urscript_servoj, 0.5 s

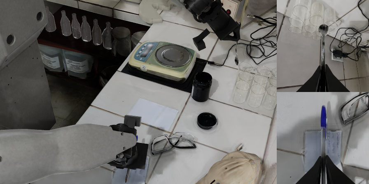R joints -53 -45 89 94 -11 -22 49, 478 -79 65, -9 40 -91, 97 25 1, 8. L joints 26 52 -40 -102 -80 -11 78, 628 382 229, 53 45 -72, -64 76 0, 8. Torso joints -97. Base. Head 0 59. Camera 728 -558 859, -30 65 -70, 90 43 0
servoj([-0.9310, -0.7916, 1.5576, 1.6375, -0.1919, -0.3926, 0.8601]) # right
rq_move(231) # right
servoj([0.4605, 0.9003, -0.7035, -1.7750, -1.3968, -0.2000, 1.3670]) # left
rq_move(233) # left
set_torso([-0.097])
set_base([0.000, 0.000, 0.0000])
set_head([-0.0001, 1.0360])

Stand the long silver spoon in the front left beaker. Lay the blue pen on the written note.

servoj([-0.9338, -0.7801, 1.5681, 1.6034, -0.1656, -0.3372, 0.8861]) # right
rq_move(255) # right
servoj([0.4606, 0.9042, -0.7035, -1.7667, -1.3983, -0.2068, 1.3469]) # left
rq_move(255) # left
set_base([0.000, 0.000, 0.0001])
